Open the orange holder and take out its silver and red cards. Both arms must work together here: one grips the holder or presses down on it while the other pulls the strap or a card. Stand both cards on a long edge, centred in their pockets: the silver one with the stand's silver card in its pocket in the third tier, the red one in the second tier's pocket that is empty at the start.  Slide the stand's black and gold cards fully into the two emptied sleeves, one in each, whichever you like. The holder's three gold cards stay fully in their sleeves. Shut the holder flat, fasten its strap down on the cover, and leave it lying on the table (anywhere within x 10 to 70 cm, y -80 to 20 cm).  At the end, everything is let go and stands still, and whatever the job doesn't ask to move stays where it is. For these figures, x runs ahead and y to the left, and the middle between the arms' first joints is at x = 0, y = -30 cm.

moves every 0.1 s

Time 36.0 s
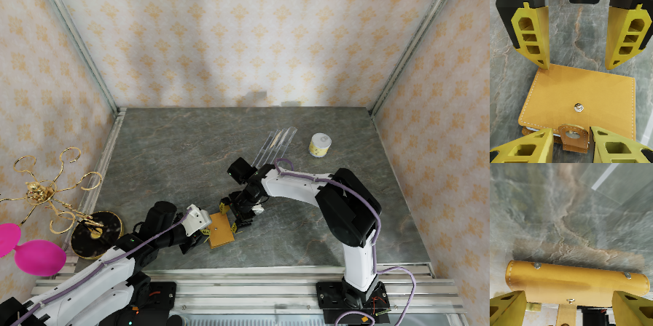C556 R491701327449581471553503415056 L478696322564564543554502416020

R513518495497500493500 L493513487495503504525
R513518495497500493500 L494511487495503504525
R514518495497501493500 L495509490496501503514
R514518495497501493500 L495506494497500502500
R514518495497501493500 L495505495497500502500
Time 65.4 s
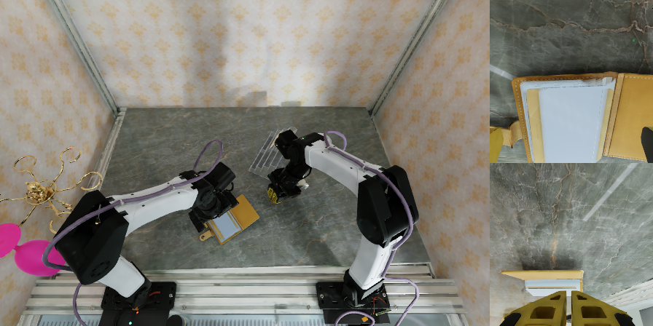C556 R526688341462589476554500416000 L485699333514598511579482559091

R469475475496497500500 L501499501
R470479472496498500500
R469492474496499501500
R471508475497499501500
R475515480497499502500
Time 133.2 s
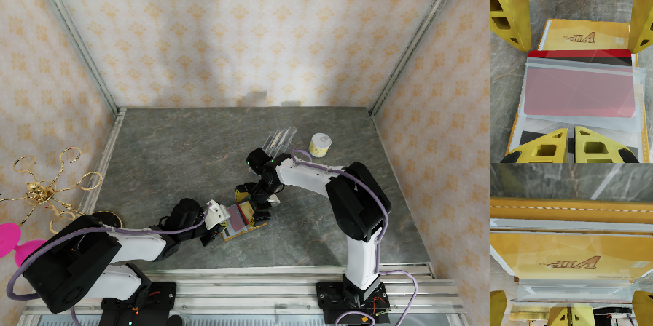C556 R504702335452583473546498411084 L491703330567560544553503415000

R512495503500505499500 L494512494495497504500
R511494502500505499500 L494513494495497504500
R510494502501504499500 L494512494495497504500
R509494502501504499500 L494512494495497504500
R509494502501504499500 L494513494495497504500
R509494502501504500500 L494512494495497504500
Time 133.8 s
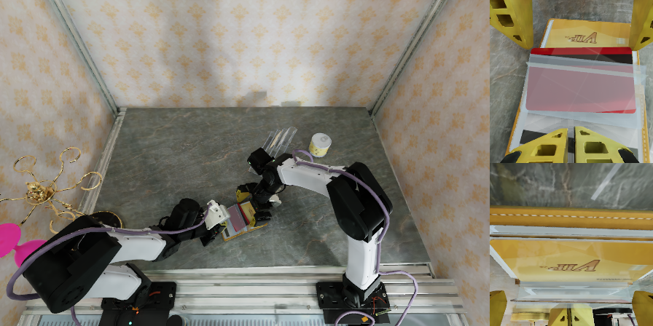C556 R505702335452583473545497411084 L491703330567560543553503415000

R508494502501504499500 L494512494495497504500
R506494503501503500500 L494513495495497505500
R502495504 L494513495495497505500
R501496504 L493513495495497505500
R500496505 L493512495495497505500
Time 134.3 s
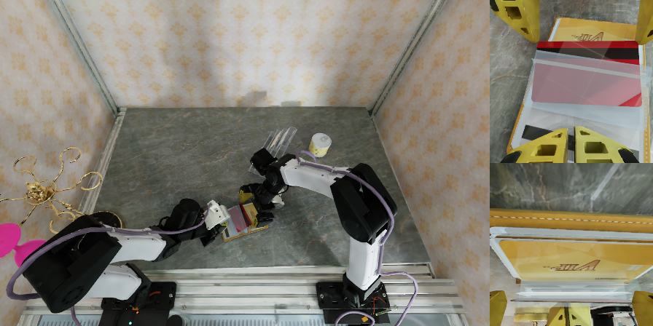C556 R507701335452583473543495410084 L491703330567560543552503415000

R500496505 L493512495495497505500
R499497505 L493513495495497505500
R499497505 L493513495495497505500
R497497504 L493513495495497505500
R493499500502498502500 L494512495495497504500
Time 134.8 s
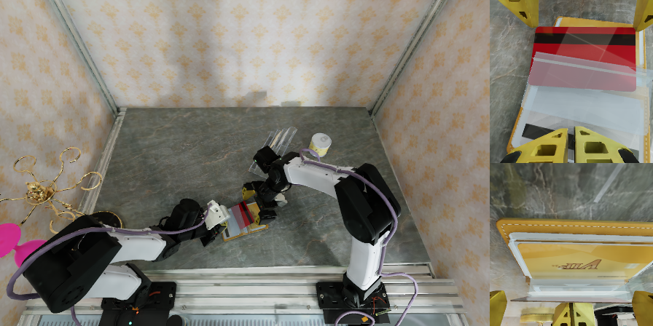C556 R509700337452584475540496409084 L491703330567560543552503415000

R491501498501497502500 L494512495495497504500
R492501498501498502500 L493512495495497505500
R493501499 L493512495495497504500
R493501500 L493513495495497505500
R494501500 L493512495495497505500
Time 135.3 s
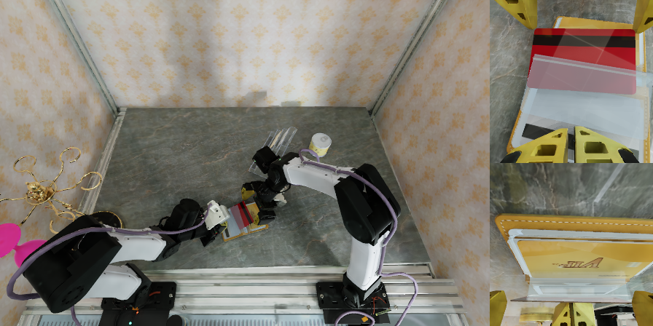C556 R509700336452584476541497409084 L491703330567560543552503415000

R496501500 L493512495495497505500
R496501501 L494512495495497504500
R497501500 L493512495495497504500
R503499502 L493512495495497505500
R509497504 L494512495495497505500
R514496505 L493512495495497504500
R517494507 L493512495495497504500
R521492508 L494512495495497505500
R522490508 L493512495495497505500
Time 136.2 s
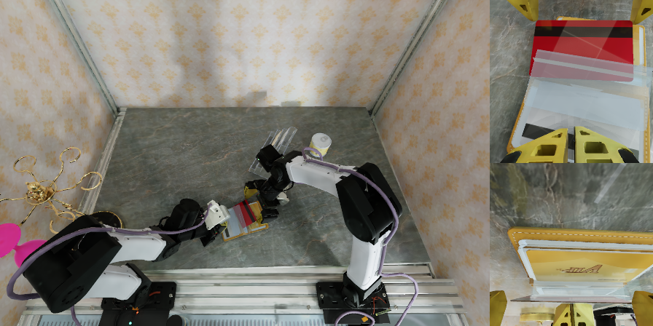C556 R511700338452584476541497409084 L491703330567560543552503415000

R518490505 L493512495495497504500
R515479501 L493512495495497504500
R514468500 L494512495495497504500
R512470500 L493512495495497504500
R510474501 L493512495495497505500
